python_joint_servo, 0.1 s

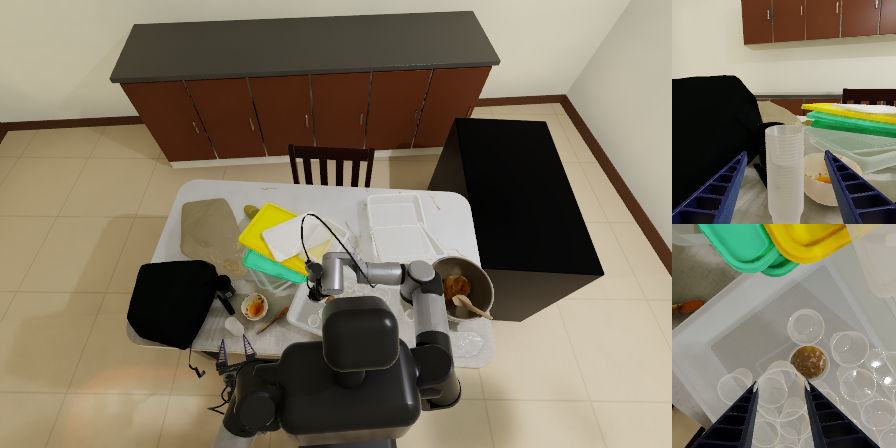R joints -81 -27 64 -99 -69 86 -35, 335 56 114, 14 19 -97, 53 -84 -9, 41. L joints 44 32 -19 -96 39 -70 103, 193 374 128, 95 17 26, 18 -98 0, 70. Camera -88 31 1330, 52 -4 -85, -7 -100 0
right.servo_j([-1.412, -0.469, 1.112, -1.734, -1.207, 1.507, -0.604])
right.gripper.move(0.041)
left.servo_j([0.776, 0.551, -0.335, -1.679, 0.684, -1.220, 1.797])
left.gripper.move(0.070)

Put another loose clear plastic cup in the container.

right.servo_j([-1.527, -0.293, 1.209, -1.611, -1.208, 1.462, -0.723])
right.gripper.move(0.039)
